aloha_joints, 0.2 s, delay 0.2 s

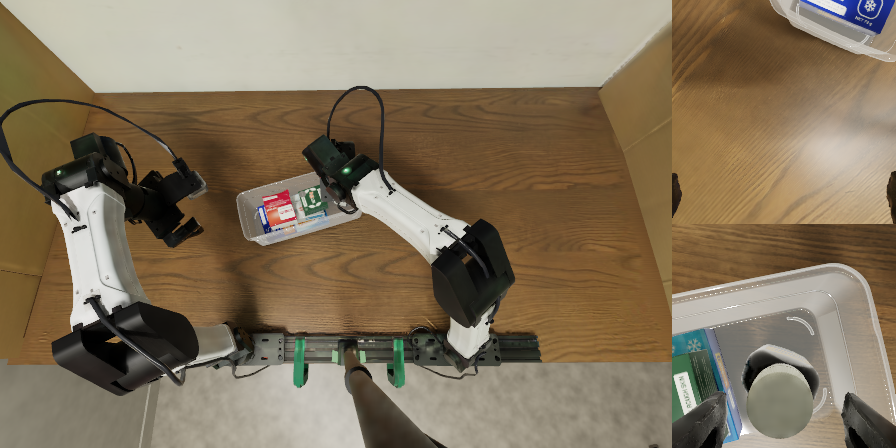R joints 41 114 91 -47 15 33, 380 12 118, 41 1 -91, 6 -100 1, 54. L joints 26 89 84 -78 14 77, 278 349 202, 21 -16 -96, -76 -65 -5, 94. Camera 42 19 838, 32 1 -95, 0 -100 -1
[0.457, 1.551, 1.467, -1.360, 0.250, 1.341, 1.00, 0.711, 1.982, 1.595, -0.824, 0.266, 0.576, 0.57]

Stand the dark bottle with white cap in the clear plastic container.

[0.457, 1.551, 1.467, -1.360, 0.250, 1.341, 1.00, 0.701, 1.870, 1.691, -1.031, 0.257, 0.568, 0.84]
